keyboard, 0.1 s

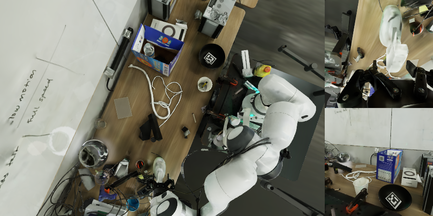R -8 1162 -271, 1 86 51, -100 1 0, 72. Camera 1407, 0 100 8, 100 0 0

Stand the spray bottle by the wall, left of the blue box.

> x4
